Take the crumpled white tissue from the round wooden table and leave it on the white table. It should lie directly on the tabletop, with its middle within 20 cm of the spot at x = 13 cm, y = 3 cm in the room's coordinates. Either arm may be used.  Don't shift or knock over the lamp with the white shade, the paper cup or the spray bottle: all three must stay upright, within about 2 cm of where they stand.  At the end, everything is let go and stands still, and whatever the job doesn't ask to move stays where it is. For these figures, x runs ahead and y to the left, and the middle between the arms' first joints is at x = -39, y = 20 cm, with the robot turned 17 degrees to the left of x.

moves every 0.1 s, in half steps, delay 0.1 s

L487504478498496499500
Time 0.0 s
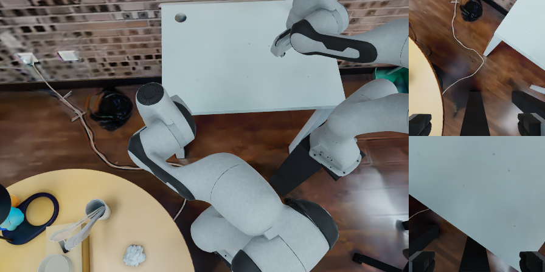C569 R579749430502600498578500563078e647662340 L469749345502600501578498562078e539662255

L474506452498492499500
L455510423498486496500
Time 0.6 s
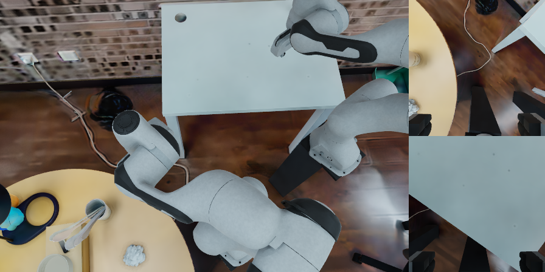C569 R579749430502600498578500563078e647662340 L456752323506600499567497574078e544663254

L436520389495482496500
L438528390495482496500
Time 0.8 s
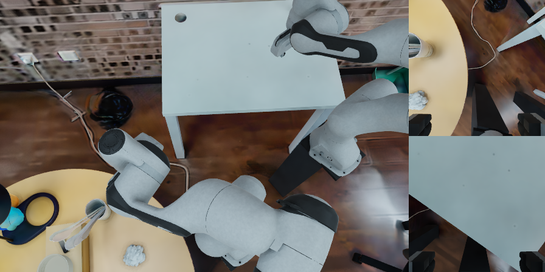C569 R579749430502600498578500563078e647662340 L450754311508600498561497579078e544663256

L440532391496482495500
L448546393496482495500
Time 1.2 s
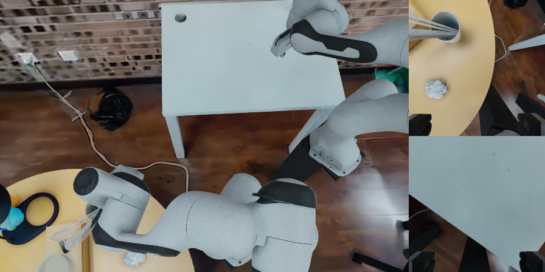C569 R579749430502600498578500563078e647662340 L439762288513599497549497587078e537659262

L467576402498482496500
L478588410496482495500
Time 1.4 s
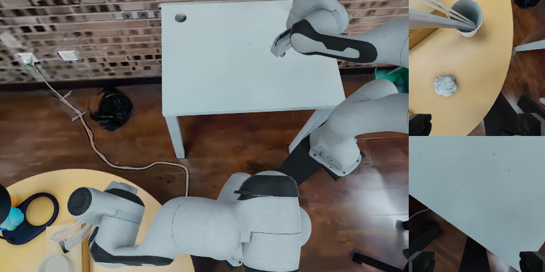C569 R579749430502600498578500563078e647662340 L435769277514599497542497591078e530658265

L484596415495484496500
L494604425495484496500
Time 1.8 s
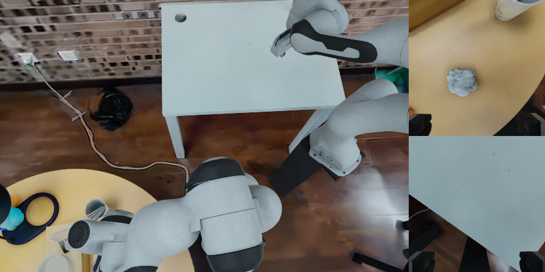C569 R579749430502600498578500563078e647662340 L434790260519598496529498596078e508657272

L504586458496480495500
L505564474498486496500
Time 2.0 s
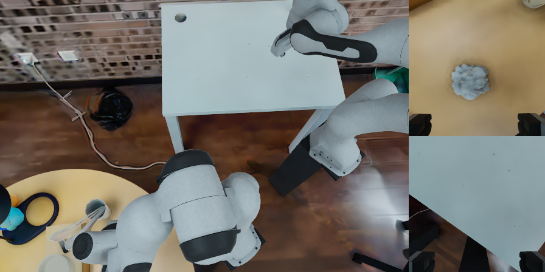C569 R579749430502600498578500563078e647662340 L435800254521598496522499598078e496659277

L504552478498490499500
L501524488
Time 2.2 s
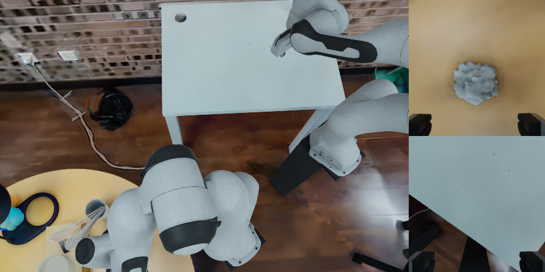C569 R579749430502600498578500563078e647662340 L436806251523597496517500599078e487662280

L497506498
L496496502
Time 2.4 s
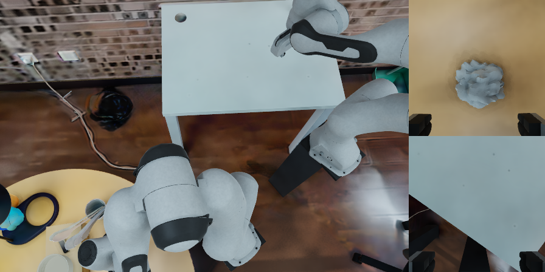C569 R579749430502600498578500563078e647662340 L436808250523597496515500599078e484663281

hold
hold
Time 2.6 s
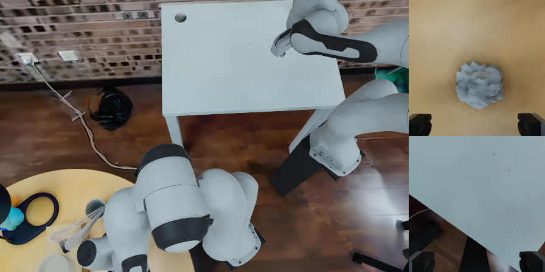C569 R579749430502600498578500563078e647662340 L436808251522597496515500599078e485663281

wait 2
L496518505
L494534508
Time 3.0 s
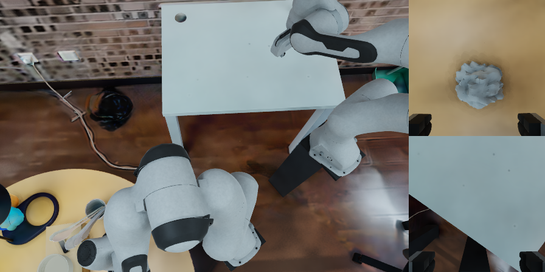C569 R579749430502600498578500563078e647662340 L436808251523597496515500599078e484664281

L494554508500498500500
L494556505
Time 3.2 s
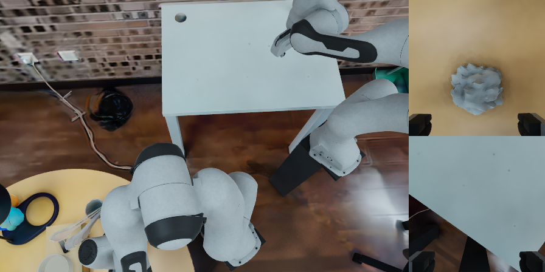C569 R579749430502600498578500563078e647662340 L436812252523597496515500599078e480666282

L494550501
L496544499
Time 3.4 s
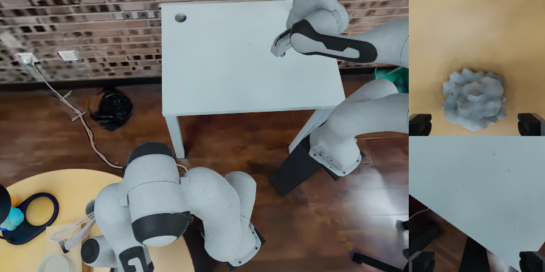C569 R579749430502600498578500563078e647662340 L435818252523597497515500599078e474670284

L497536500
L497532500
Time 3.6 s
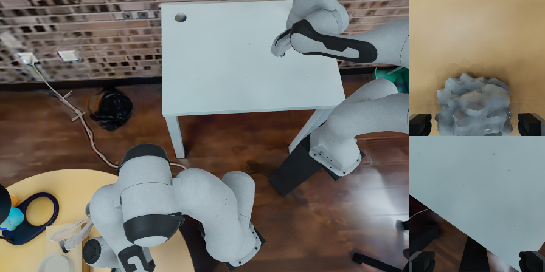C569 R579749430502600498578500563078e647662340 L435822252523597497514500599078e470672283

L497522498
L497518498
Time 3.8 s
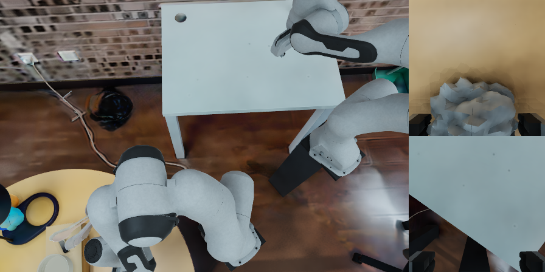C569 R579749430502600498578500563078e647662340 L435825253523597497514500599078e468674283

L498508499
L500504500
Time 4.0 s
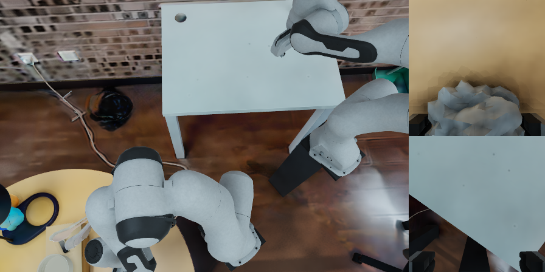C569 R579749430502600498578500563078e647662340 L435826252523597497514500599078e466675283

hold
hold
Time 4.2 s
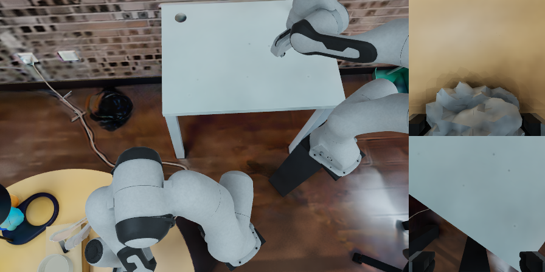C569 R579749430502600498578500563078e647662340 L435826252523597497514500599078e466676283

hold
L498502499502500501478
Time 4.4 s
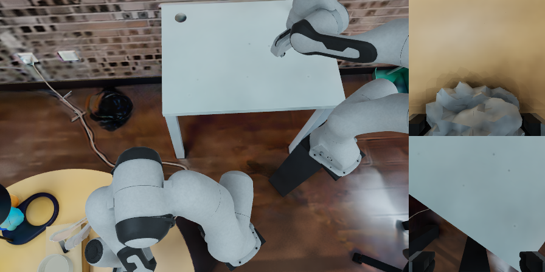C569 R579749430502600498578500563078e647662340 L435826252523597497514500599078e466676283

L500502500502500501478
L500500500500500500492
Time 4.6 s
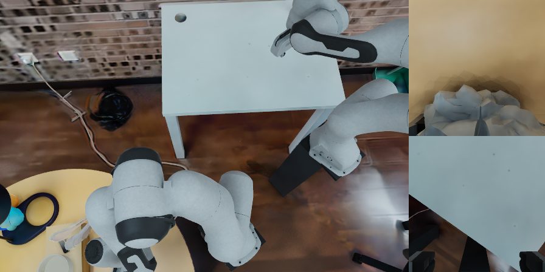C569 R579749430502600498578500563078e647662340 L435827252522597497514499599062e466676283

hold
hold
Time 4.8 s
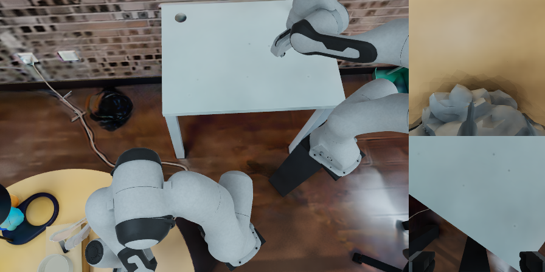C569 R579749430502600498578500563078e647662340 L435827252522597497514499599059e466676283

hold
L501480498
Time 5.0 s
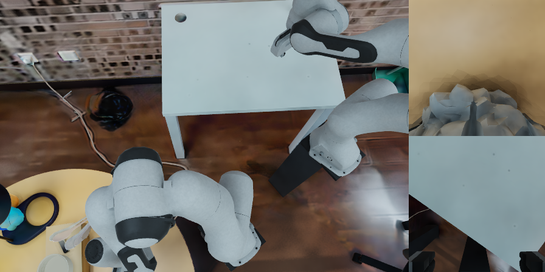C569 R579749430502600498578500563078e647662340 L435827252522597497514500599059e466676283

L501460498
L499436502
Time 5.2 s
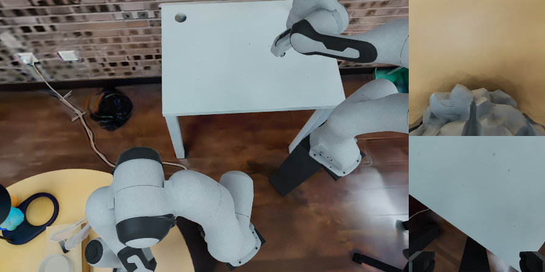C569 R579749430502600498578500563078e647662340 L435825252522597497515500599059e468674283

L500430503
L502458501
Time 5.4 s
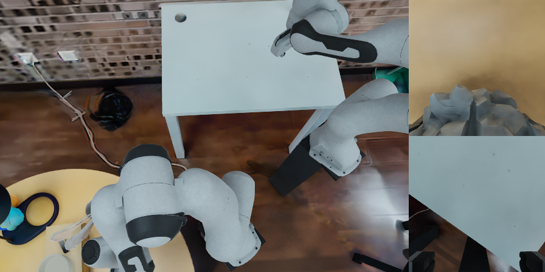C569 R579749430502600498578500563078e647662340 L434818252522597497515499599059e474670283

L504488501
L503506500
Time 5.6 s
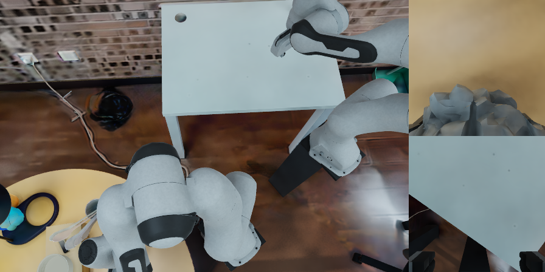C569 R579749430502600498578500563078e647662340 L435814252522597497514499599059e478667283

hold
L498498503
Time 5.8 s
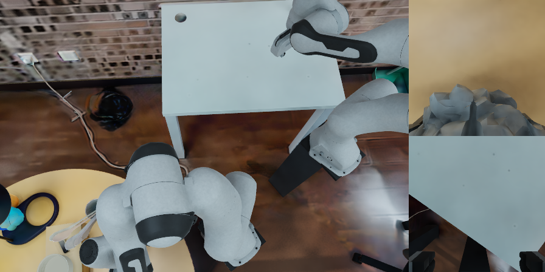C569 R579749430502600498578500563078e647662340 L435815252523597497515500599059e477668283

hold
hold
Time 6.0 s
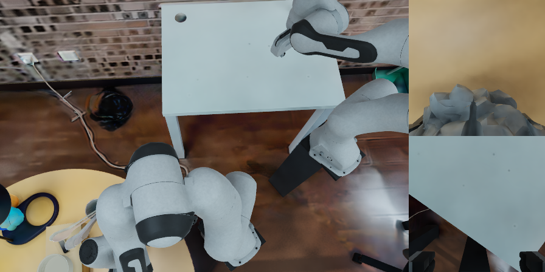C569 R579749430502600498578500563078e647662340 L435815252523597497515500599059e477667283

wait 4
L503492522
L506482545500504500500
L511472571500510500500
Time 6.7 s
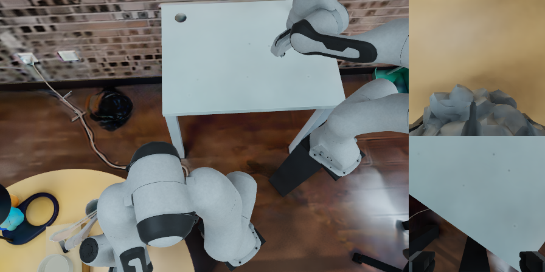C569 R579749430502600498578500563078e647662340 L435814255522597497515499599059e479666284

L516470578500510500500
L521468594499510502500
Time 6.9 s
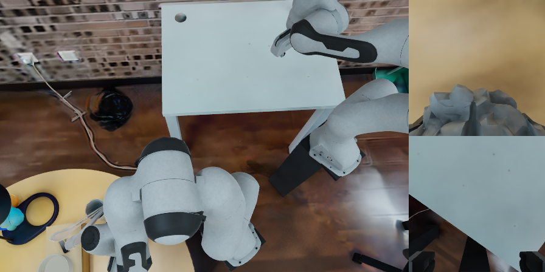C569 R579749430502600498578500563078e647662340 L436811263522597497519499598059e484664285

L525466607497510500500
L532464620498512499500
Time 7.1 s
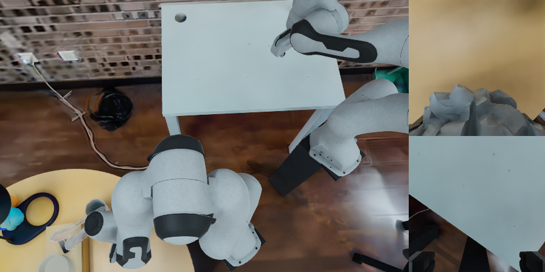C569 R579749430502600498578500563078e647662340 L439807274522598496523499597059e491661284

L535466619498512499500
L539470620499510502500
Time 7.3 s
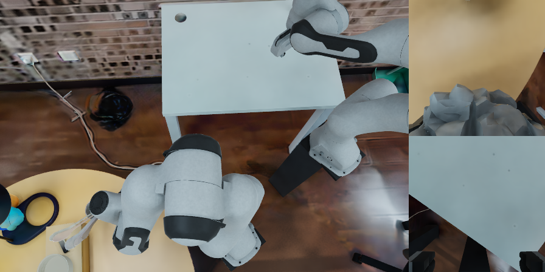C569 R579749430502600498578500563078e647662340 L442804287522597495527499596059e497659284

L544474621499510502500
L549478620500510500500
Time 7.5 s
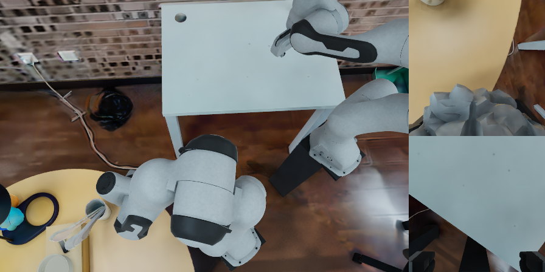C569 R579749430502600498578500563078e647662340 L446801300521598494531499595059e502657283

L552480620498510499500
L555486620498510499500
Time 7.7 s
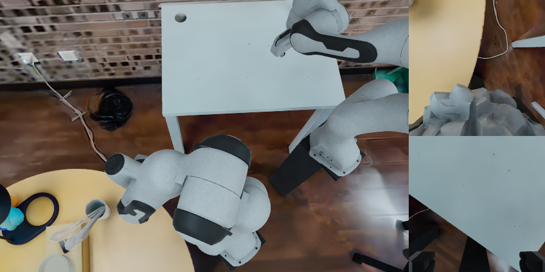C569 R579749430502600498578500563078e647662340 L452798313521598493535499594059e506657284

L558490619500510500500
L560494616500510500500
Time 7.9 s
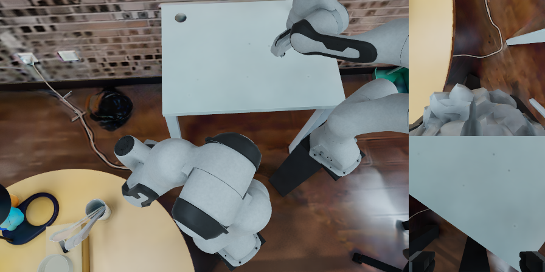C569 R579749430502600498578500563078e647662340 L458797325521597492539500592059e508656286

L564498614500510500500
L566500615498510499500
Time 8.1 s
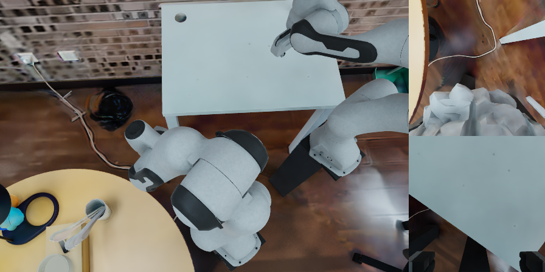C569 R579749430502600498578500563078e647662340 L465796337520598491543499590059e509657289

L567502616498510499500
L568504615500510500500
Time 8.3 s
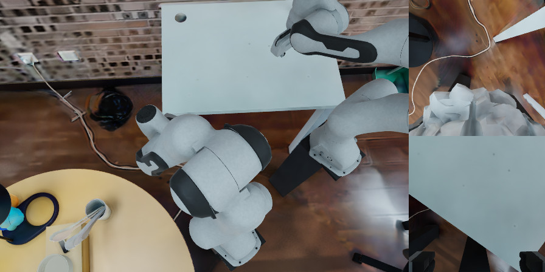C569 R579749430502600498578500563078e647662340 L472796349520597490547499588059e509657294

L568504615500510500500
L570504613500510500500
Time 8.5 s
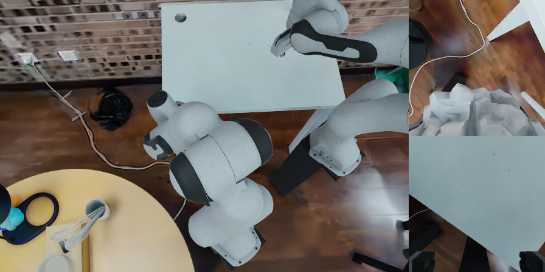C569 R579749430502600498578500563078e647662340 L480796362519598489551499586059e510658300

L567504614498510499500
L568504615498510499500
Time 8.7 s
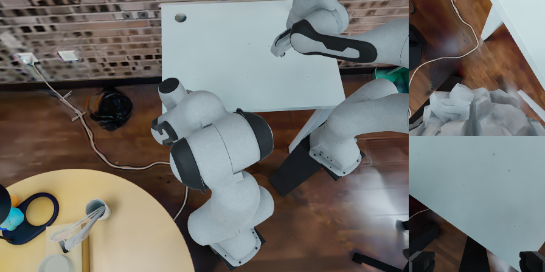C569 R579749430502600498578500563078e647662340 L488796373519598489554499584059e510660306

L568504615497510500500
L568504615499510502500
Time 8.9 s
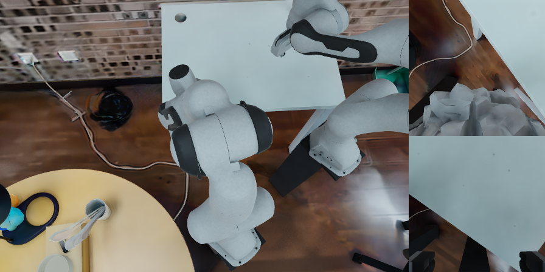C569 R579749430502600498578500563078e647662340 L495796385519597488558499582059e510663312

L567506614499510502500
L566506615500510500500
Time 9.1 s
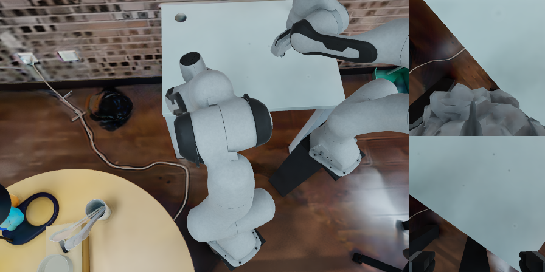C569 R579749430502600498578500563078e647662340 L503797397518597487561499579059e511666319

L566506615497510500500
L567504616497510500500
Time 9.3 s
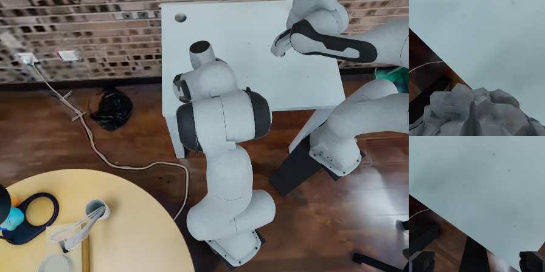C569 R579749430502600498578500563078e647662340 L511797409518597487564499577059e512670326

L567504616499512502500
L564508617499512502500
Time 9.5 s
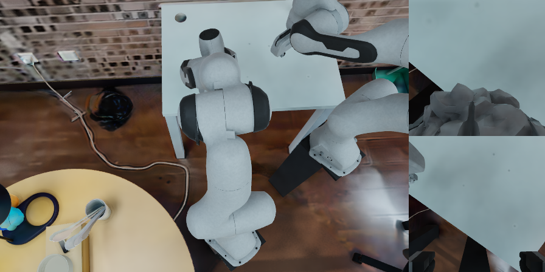C569 R579749430502600498578500563078e647662340 L519797421517597486567499574059e513675333

L564514617499510502500
L557534606499510502500
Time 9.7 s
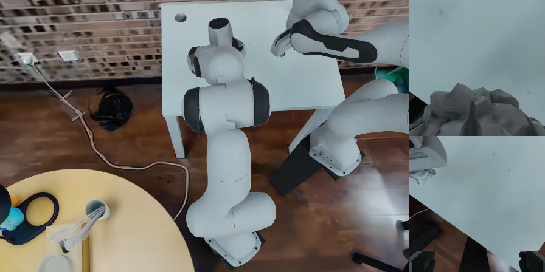C569 R579749430502600498578500563078e647662340 L526798432517597485570499571059e515682340

L550550593499510502500
L533566565499510502500
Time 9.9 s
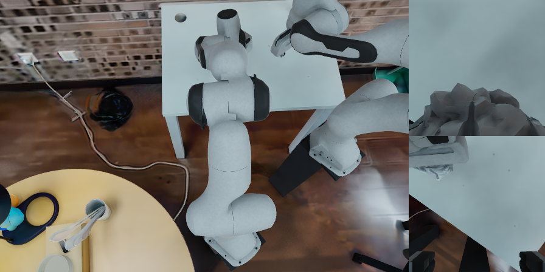C569 R579749430502600498578500563078e647662340 L533802443516597484573499568059e517691347

L521568549499512502500
L507560523499512502500
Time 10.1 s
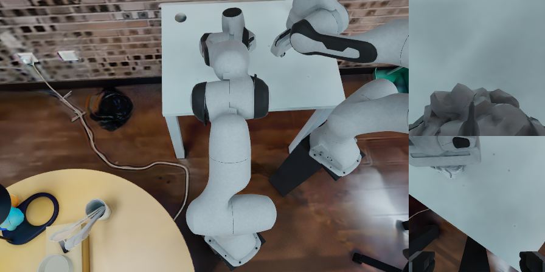C569 R579749430502600498578500563078e647662340 L536809449515597483576499565059e518700353

L502552514499510502500
L497532508500508500500
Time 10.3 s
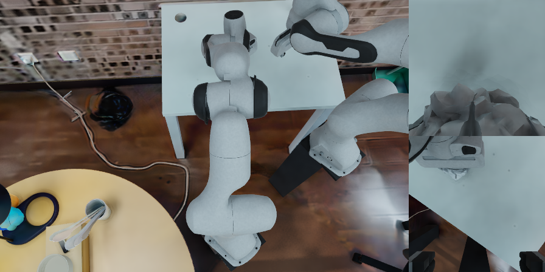C569 R579749430502600498578500563078e647662340 L538815451514597482578500562059e519706356

L496522505502506501500
L496510502
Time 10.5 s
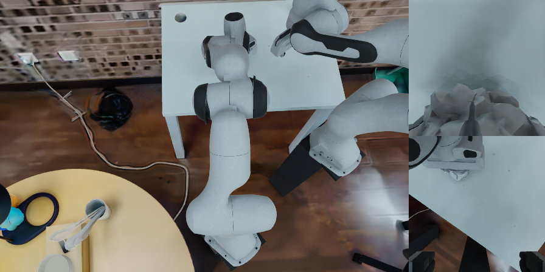C569 R579749430502600498578500563078e647662340 L538818451514597482580499560059e519708357

L496504502
L496502502
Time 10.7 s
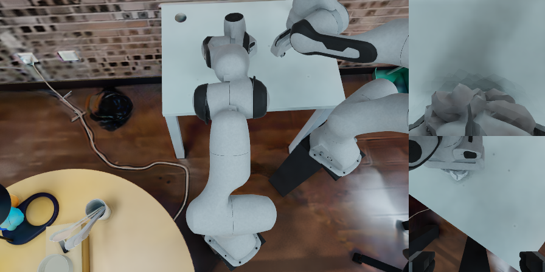C569 R579749430502600498578500563078e647662340 L538818451514597482581499559058e519709357

L496502502
L496504502
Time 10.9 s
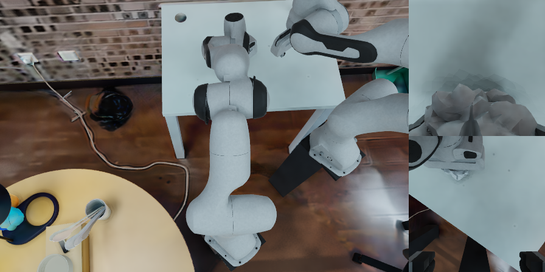C569 R579749430502600498578500563078e647662340 L538818451514597482581499559058e519709357

L496504502
hold
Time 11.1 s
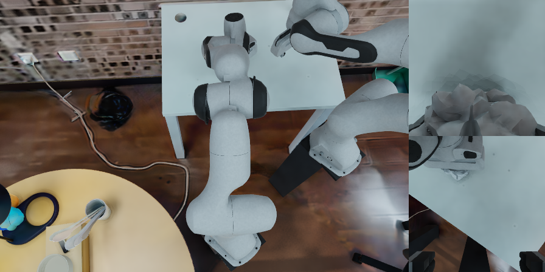C569 R579749430502600498578500563078e647662340 L537819451514597482581500559058e519709357

hold
hold
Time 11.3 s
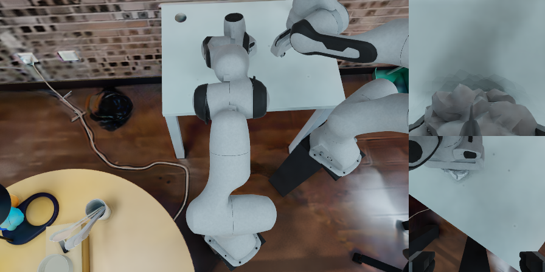C569 R579749430502600498578500563078e647662340 L537819451513597482581500559058e519709357

hold
hold
